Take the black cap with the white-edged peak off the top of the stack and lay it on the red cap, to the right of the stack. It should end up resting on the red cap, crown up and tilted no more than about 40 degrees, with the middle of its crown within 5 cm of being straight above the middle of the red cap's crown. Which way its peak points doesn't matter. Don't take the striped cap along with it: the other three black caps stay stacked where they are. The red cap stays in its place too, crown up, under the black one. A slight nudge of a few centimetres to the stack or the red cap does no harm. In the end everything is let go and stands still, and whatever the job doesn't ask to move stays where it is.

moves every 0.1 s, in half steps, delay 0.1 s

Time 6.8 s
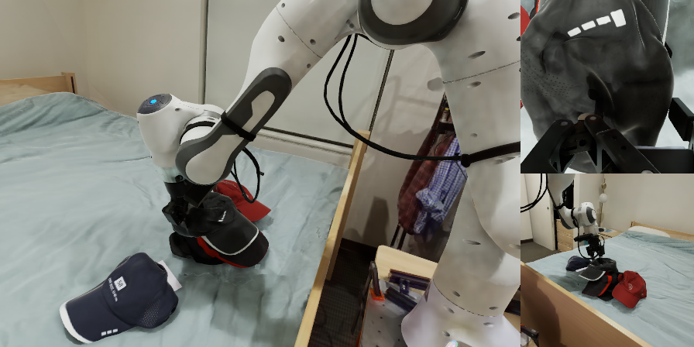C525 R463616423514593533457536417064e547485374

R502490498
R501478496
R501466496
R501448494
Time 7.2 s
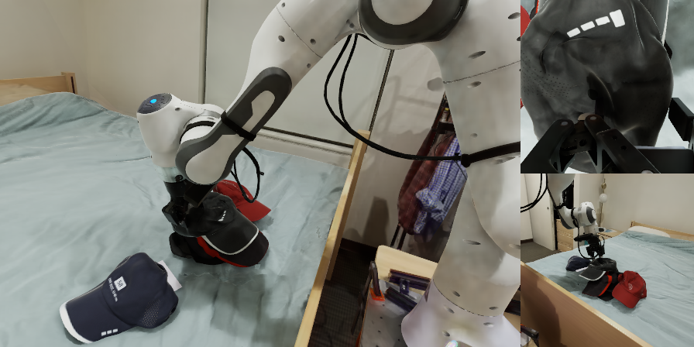C525 R462615423514593533457536417060e547485374

R504434491500500498460
R508418489498500498460
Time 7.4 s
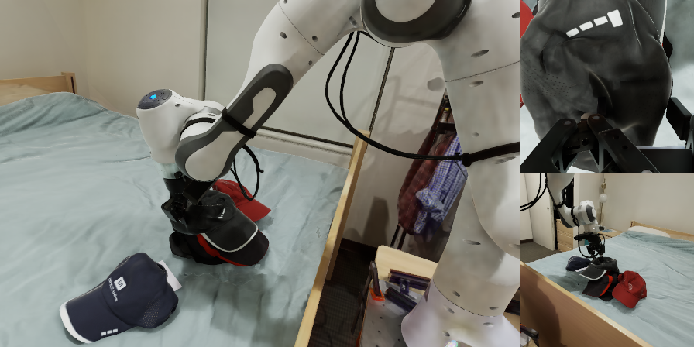C525 R461612423512593534457536417060e548484373

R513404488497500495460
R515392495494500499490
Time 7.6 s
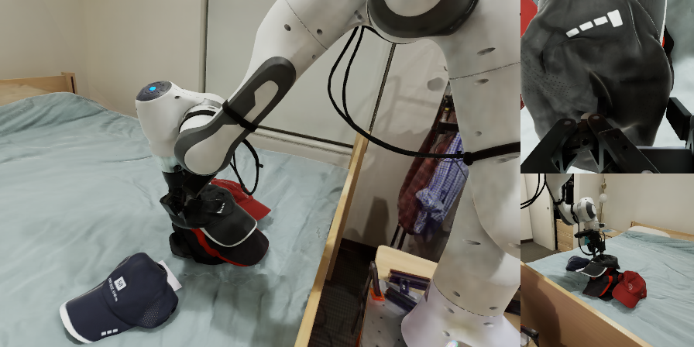C525 R461606424512593535456537418051e550482372

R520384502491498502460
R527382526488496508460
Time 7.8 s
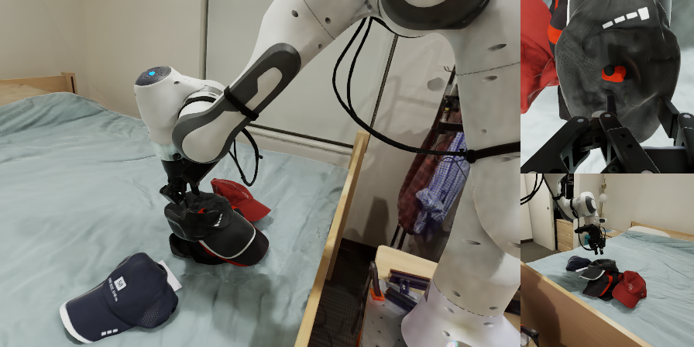C525 R460598424510593535455536418033e554479371

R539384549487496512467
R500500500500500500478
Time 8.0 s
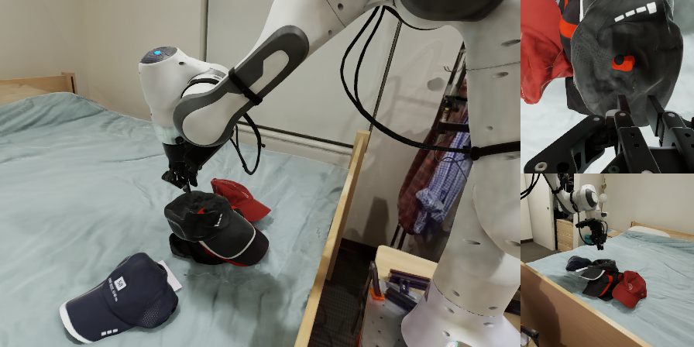C525 R461590428507594534454533418012e558476370

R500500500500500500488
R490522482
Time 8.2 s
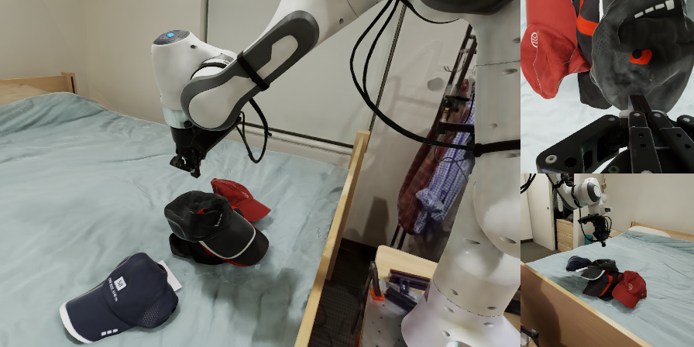C525 R463588429507594534453533418000e559475370

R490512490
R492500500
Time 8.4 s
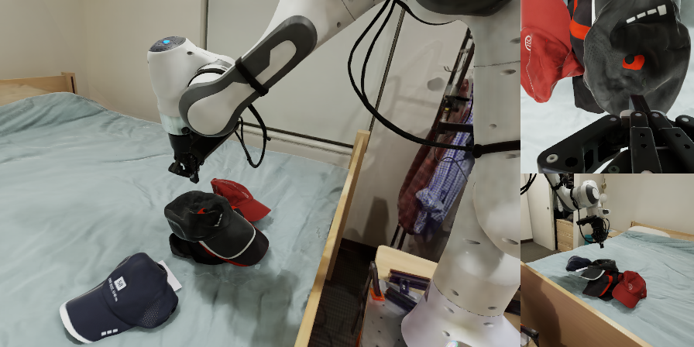C525 R462590427508594534454533418000e559475369

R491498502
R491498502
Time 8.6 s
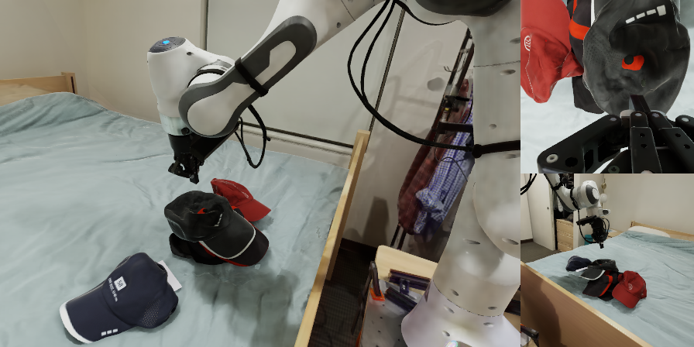C525 R462590427508594534454533418000e559475369

R495500493500500500540
R500502482502500498540
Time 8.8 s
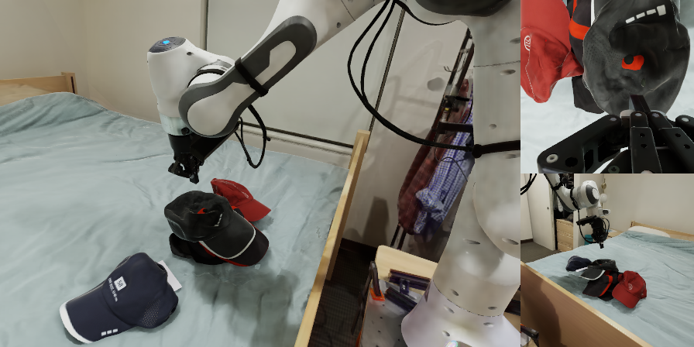C525 R462590427508594534454533418002e559475369

R514508454505500495540
R527514428510500492540
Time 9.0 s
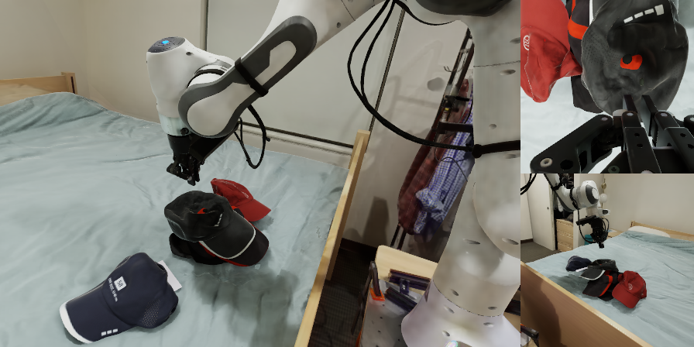C525 R462590426508594534454534418022e558475369

R546518397513500488540
R562514378515500487540
